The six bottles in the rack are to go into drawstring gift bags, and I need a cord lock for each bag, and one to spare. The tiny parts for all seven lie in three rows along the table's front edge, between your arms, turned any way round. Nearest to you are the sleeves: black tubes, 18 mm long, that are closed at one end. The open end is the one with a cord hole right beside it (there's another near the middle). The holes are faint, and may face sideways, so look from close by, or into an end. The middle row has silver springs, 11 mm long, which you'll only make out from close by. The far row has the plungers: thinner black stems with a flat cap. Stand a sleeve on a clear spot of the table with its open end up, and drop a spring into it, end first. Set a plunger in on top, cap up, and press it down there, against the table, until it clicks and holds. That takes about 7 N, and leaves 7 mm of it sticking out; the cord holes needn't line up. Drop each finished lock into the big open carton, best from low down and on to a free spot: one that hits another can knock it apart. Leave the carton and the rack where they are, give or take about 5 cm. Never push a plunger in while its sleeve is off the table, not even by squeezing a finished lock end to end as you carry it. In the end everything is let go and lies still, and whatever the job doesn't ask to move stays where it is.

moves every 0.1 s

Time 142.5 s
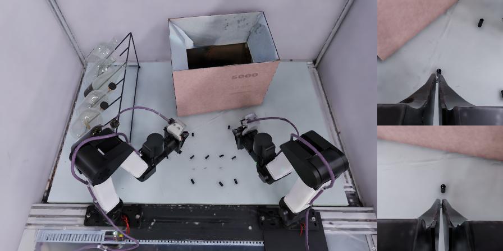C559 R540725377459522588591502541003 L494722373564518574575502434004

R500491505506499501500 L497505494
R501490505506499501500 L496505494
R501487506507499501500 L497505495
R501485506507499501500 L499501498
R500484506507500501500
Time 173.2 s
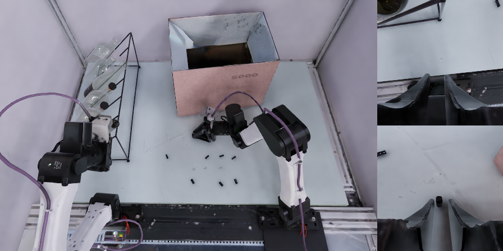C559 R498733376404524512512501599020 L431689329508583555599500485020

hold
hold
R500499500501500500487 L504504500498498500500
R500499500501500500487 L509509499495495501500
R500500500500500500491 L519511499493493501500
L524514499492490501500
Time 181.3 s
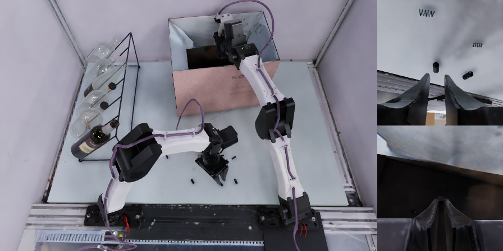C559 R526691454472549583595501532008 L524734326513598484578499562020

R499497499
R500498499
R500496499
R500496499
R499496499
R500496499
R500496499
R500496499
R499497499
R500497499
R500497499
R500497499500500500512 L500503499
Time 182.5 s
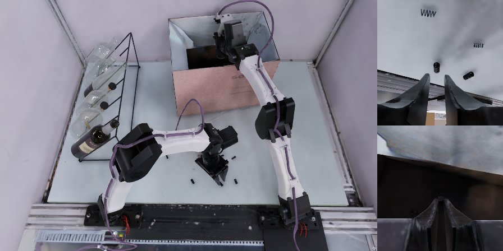C559 R526692454472549582595501532009 L524734326513598484578500562020

R500497499500500500512 L500506499
R500497499500500500510 L500509500
R500497499 L500510500
R500497500 L500512500
R500496500 L501514500
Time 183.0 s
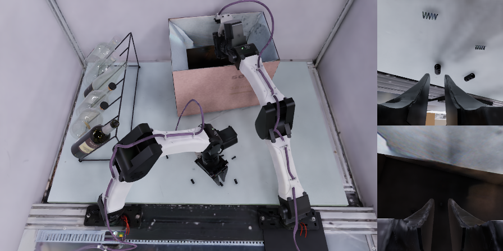C559 R526691454472549582595501532019 L523735326513598484578500562020

R500496500 L501513501
L501512501
R500507500 L501511501
R500508500 L501511500
R500507500 L500511500
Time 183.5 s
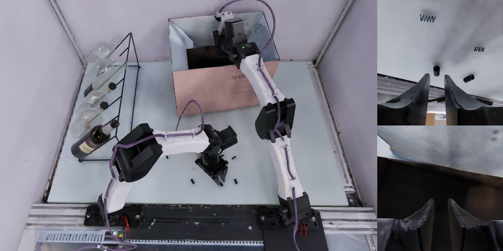C559 R526689454472548583595501532019 L524735326513598485578499562020

R500507500 L500511500
R500507500 L499510500
R500507500 L500507500
R500507500 L500502500
R500504501
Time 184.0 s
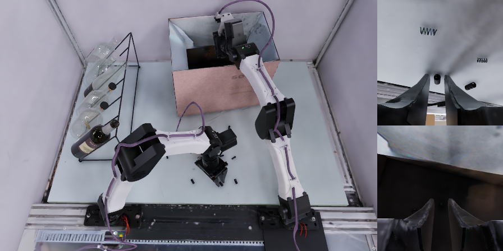C559 R526691454472550582595501532019 L523738326513598484578500562020

hold
R500499501
R500498501
R500498501
R499498501
R499498501
R500498501
R500498501
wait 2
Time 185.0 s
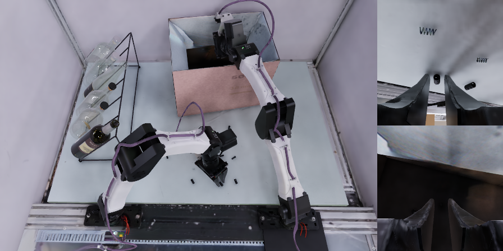C559 R526691454472549582595501532019 L523738326513598484578500562020

hold
R502490494500501500500 L500499500499500500480
R504482489499502499500 L500499501499500500480
R507470480498504499500 L500499500499500500489
R509456472498505499500 L501499499499500500493
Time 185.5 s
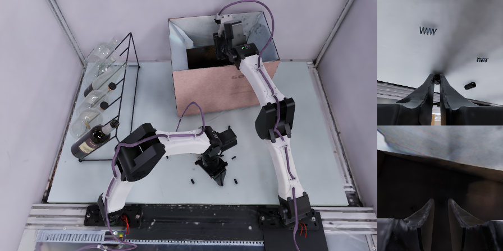C559 R527693453474553581595500531019 L523738326513598484578500562008

R510443467499506500500 L501499499500500500493
R509431462501507500500 L500494500501501501493
R505437468503505501500 L500494501
R505443465502505501500 L500488502502503502493
R507451463500506500500 L502483504504504502493
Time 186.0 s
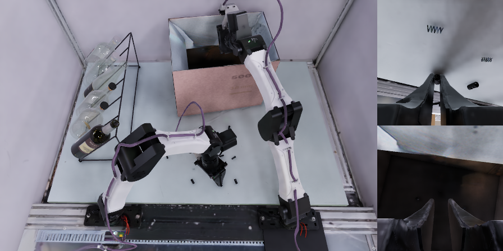C559 R529678446478552583597500526019 L523737325511598483578502562008

R507466468498506499500 L502483505505504501493
R508469464496507499500 L499485506507507503493
R509467461496507499500 L495487507510510506493
R511460455497508499500 L495484510513513507493
R509461460499507500500 L496488510512512505493
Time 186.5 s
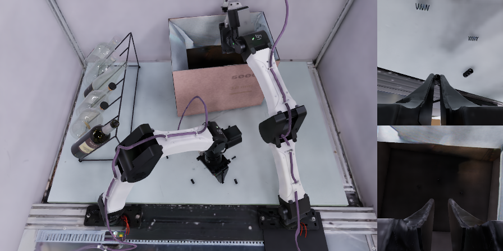C559 R531669435484556581598500519019 L524731327507599489582500557008

R511458456499508500500 L492492510512512507493
R512459453499509500500 L490493513512513508493
R513465449496510499500 L491490516515514508493
R511473458496508499500 L494493514512512506493
R512479454494510499500 L492496515513513507493
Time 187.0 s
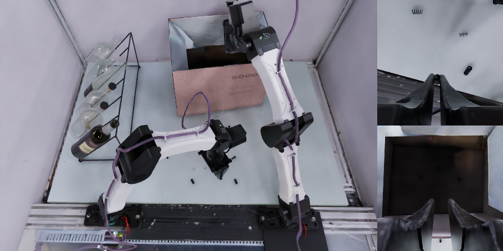C559 R533657423490556582599501512019 L522728330501600500588499547008

R513488450491512499500 L491495517514513507493
R515496442487514498500 L493493522517515506493
R512493451491511498500 L495494518514512505493
R514496451490513499500 L495492522516513504493
R515502452489515500500 L497489526518514503493
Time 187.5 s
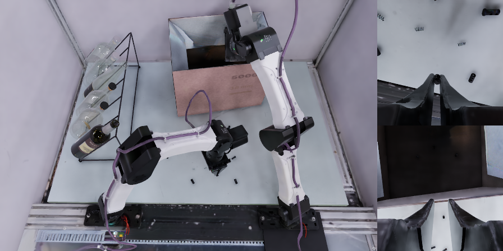C559 R534658410499566575600501501019 L519728334495599512593500536008

R515507454488515500500 L498488527519514502493
R513518454486516500500 L499486530521515501493
R513526454485516500500 L501483533523516499493
R512524460487515500500 L500482532522515499493
R509521466490516502500 L498482533523515498493
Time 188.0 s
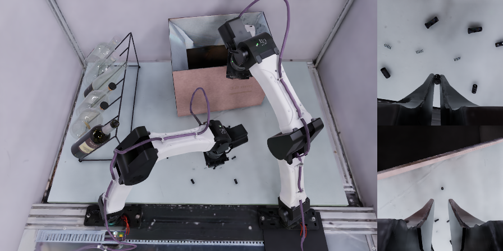C559 R537668396509579561599500485019 L517726341496596528598498521008

R507523469490517503500 L498482536524515498493
R508524470490516502500 L498484534523514498493
R507526469489516503500 L499481537524514497493
R506527467489517504500 L500480539526514496493
R505522469490515504500 L499480537524512496493
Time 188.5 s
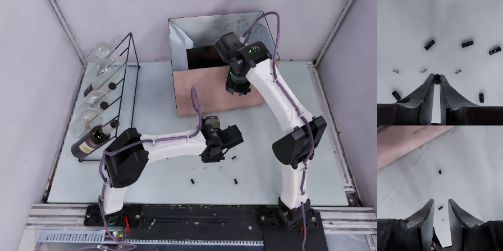C559 R539681388517587546594499467019 L515725347503589545600495503008

R503524469490515506500 L499478541526512495493
R501526470490516508500 L498477545527512494493
R502524471490514507500 L498478542525510495493
R502525471490515508500 L498475543526510494493
R503526473490516510500 L499472544528511493493
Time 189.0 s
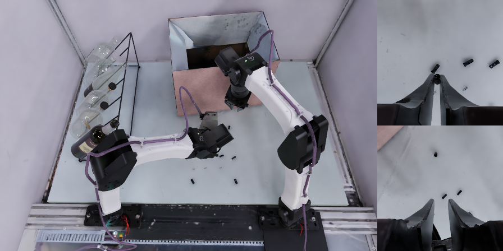C559 R538693379516594531588501452019 L513724355514579560599492487008

R504523474491514508500 L497475539525509494493
R504525473490515509500 L496472540527509493493
R503526474490516510500 L498470542528510491493
R503523475491515509500 L497472537526509492493
R504525474490516510500 L496470537527509491493
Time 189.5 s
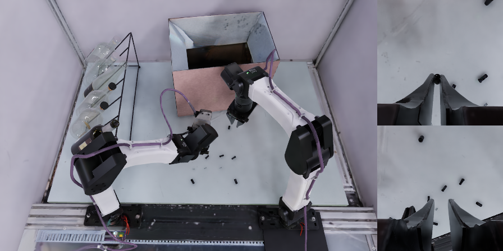C559 R539705371511598518579502439019 L508723363524567570596493473008

R502527474491516512500 L499467537528511490493
R503523475491514510500 L499469531525510490493
R504524472490514510500 L500468531525511489493
R502523472490515510500 L502466530526512488493
R504522470489513509500 L501467526524512488493
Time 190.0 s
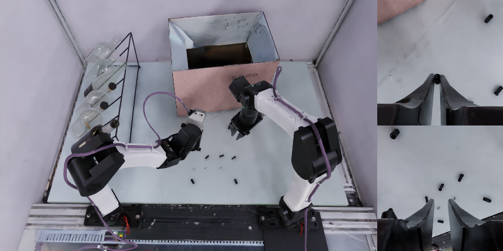C559 R541718363501600506566504425019 L504723371538550578591495459008

R503520472490513509500 L499469526526514488493
R502518477492512509500 L499469526529516486493
R501518481493510507500 L497478521527517487493
R501516484494507506500 L498487517524516490493
R499511489496505504500 L502488511519514492493
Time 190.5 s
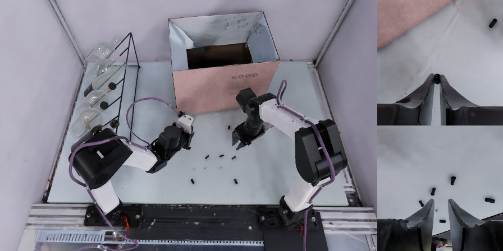C559 R541726358491600501556505418019 L499726376553534578583496445008

R501512489496503502500 L505483509517512492493
R503512487495502500500 L505480508515509492493
R504512486494502499500 L503482507513506493493
R505512485493502498500 L501487506511504495493
R505511485493502498500 L500488506510503496493
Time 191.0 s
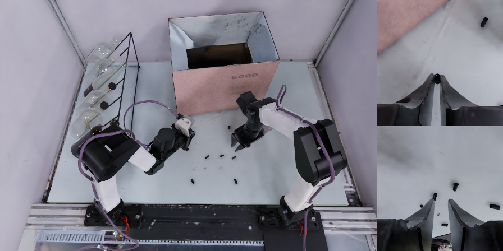C559 R541729358489599502555508417019 L500727376562527574577497436008

R506512484492501498500 L499489506509502497493
R507513482491501497500 L497491506508501497493
R507514481491501497500 L496494505507501497493
R507513481491501497500 L496494506507501498493
R507510482491501497500 L496491506507500497493
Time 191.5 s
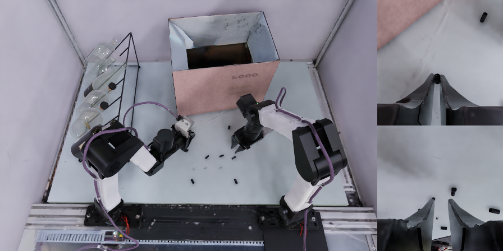C559 R541732357489599502555507417019 L500729376564527572576497435008

R506508483491501497500 L497487507508500497493
R506507484492501497500 L498486506508500497493
R506506484492501497500 L497487506508500497493
R506506484492501497500 L497488506507499497493
R506505485492501497500 L498488506507499497493
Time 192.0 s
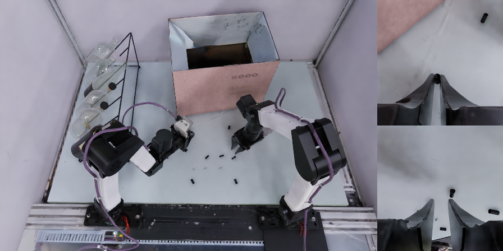C559 R541733356490599500555506416019 L499728376564525573575498434008

R505504487493501498500 L500488505506499497493
R504502490495501499500 L501490504505500498493
R502500494 L500493503503499499493
R501500498 L499497502
hold
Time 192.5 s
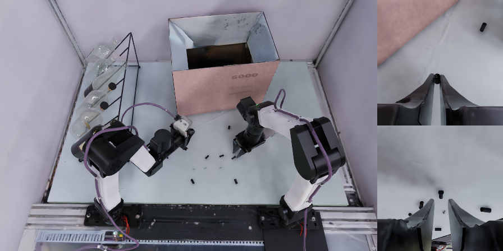C559 R543734353491599494554500416019 L500726377565520574575500434008

hold
R499499502
hold
hold
hold
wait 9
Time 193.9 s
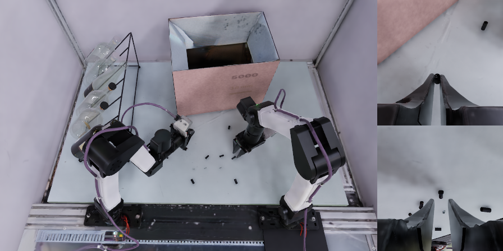C559 R543734353491599494554500416019 L499726377564521574575500434008

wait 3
R500503501 L501505500499500500493
R500506501 L500510501
R500508500 L500514501
R500509498 L500517501498500501493
R501510496 L500512502
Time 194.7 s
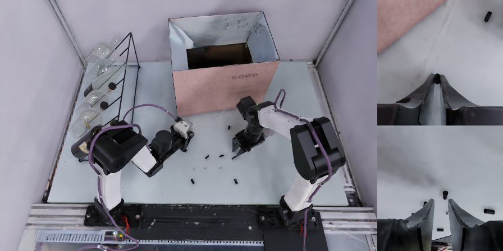C559 R542734355490599497554502416019 L499731377564524573575500434008

R502511494 L501506503
R502512494497500499500 L501505504
R503512494497500499500 L501508504
R502512494497500499500 L502508504
R503511493497500499500 L502504504502500497493
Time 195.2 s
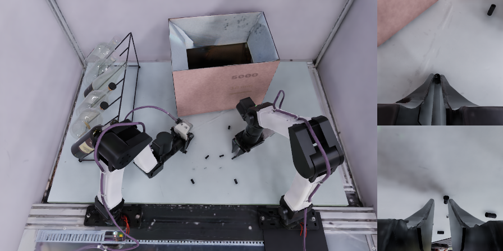C559 R542736355491599496554502416019 L499733377564524573576500434008

R502509493 L502502503
R503508493 L501502503
R502507493 L501502502
R503507493 L501502502
R503507493497500499500 L501502502
